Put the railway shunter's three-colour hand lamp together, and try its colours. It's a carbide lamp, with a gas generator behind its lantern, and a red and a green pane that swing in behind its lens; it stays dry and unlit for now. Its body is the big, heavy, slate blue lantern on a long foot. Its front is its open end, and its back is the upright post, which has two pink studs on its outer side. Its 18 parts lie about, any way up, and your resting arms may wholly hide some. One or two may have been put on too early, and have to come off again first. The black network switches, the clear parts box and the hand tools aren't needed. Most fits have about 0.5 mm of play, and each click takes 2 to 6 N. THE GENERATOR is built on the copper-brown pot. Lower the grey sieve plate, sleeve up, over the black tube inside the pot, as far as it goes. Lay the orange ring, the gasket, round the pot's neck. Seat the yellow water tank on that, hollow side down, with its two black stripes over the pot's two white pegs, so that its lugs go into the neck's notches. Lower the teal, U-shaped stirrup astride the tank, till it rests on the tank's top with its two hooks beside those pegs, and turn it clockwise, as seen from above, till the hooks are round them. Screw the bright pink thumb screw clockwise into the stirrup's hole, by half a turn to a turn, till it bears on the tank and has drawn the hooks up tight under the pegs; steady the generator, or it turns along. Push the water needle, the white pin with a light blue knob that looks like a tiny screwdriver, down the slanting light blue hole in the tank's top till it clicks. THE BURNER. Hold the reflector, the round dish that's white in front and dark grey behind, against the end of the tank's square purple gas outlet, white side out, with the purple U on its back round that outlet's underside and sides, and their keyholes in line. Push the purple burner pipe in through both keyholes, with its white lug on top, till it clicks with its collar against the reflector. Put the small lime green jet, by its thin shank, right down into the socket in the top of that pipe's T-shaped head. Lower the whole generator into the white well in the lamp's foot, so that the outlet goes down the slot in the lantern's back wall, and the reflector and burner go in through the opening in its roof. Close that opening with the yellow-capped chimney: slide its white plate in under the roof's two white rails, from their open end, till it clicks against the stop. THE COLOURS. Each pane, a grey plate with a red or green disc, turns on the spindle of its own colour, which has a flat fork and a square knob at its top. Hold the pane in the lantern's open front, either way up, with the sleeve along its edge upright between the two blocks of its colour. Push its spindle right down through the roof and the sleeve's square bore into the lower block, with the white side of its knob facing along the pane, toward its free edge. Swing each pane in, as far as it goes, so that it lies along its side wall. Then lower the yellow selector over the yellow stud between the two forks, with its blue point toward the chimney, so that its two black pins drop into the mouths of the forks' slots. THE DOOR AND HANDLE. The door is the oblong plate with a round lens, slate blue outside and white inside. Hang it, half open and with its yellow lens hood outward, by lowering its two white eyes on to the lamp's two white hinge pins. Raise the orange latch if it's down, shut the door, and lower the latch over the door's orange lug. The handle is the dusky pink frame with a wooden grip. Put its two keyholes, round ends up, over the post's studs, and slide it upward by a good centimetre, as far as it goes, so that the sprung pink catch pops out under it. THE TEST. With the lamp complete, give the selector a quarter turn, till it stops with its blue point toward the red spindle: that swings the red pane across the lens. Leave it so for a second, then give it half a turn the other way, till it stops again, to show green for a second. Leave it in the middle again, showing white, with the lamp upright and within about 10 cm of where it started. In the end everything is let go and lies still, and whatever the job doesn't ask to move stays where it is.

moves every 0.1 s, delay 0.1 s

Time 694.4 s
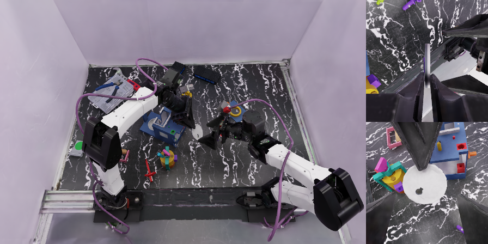C560 R512702349411523540545524586085 L509697358565576497575436483007

R510502493
R508503494
R505504496
R502504496
